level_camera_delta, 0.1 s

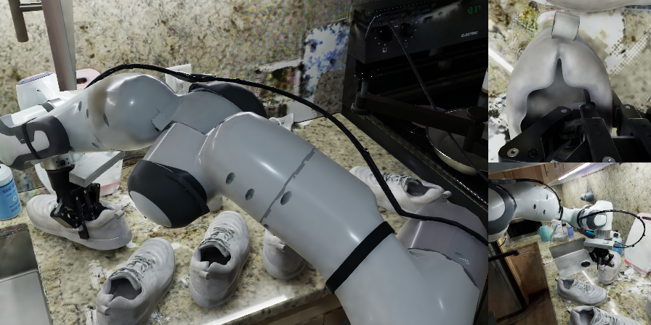R -336 814 922, 17 97 -15, -41 -7 -91, 19. Camera 883, 0 57 82, 100 0 0

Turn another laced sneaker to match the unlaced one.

R502482505501500499482
